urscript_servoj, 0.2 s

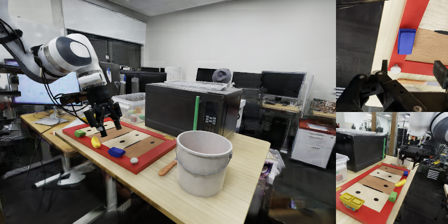R joints -33 -12 30 -153 -31 146 104, 426 -91 113, 7 -41 -91, 99 16 0, 68. Camera 74 -554 354, 81 52 -27, 55 -83 5
servoj([-0.5846, -0.2012, 0.5278, -2.6656, -0.5366, 2.5404, 1.8175])
rq_move(57)

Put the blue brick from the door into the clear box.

servoj([-0.6224, -0.1146, 0.5503, -2.6600, -0.6596, 2.5861, 1.9199])
rq_move(55)
